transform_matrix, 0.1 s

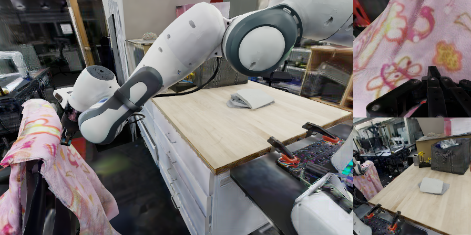R 535 761 278, 40 55 -73, -91 24 -33, 0. Camera -109 564 629, 81 -33 -48, -41 -91 -7
matrix: 0.006 -0.915 0.404 0.535 -0.800 0.239 0.551 0.761 -0.600 -0.326 -0.730 0.278; gripper: 0.000

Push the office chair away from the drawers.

matrix: 0.000 -0.912 0.411 0.539 -0.780 0.257 0.570 0.765 -0.625 -0.321 -0.711 0.293
